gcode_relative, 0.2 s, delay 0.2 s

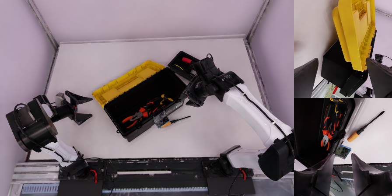R 240 -135 189, 41 28 -87, -47 -75 -47, 35. L 277 297 74, 60 -67 -43, 44 -17 88, 88. Camera -199 -9 956, 51 3 -86, -1 -100 -4

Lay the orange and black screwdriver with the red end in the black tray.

T1 G91 G1 X-6.7 Y7.6 Z-26.2 A2.1 B3.3 C-6.2 S36.2
T2 G91 G1 X0.0 Y0.0 Z0.0 A0.0 B0.0 C0.0 S88.3
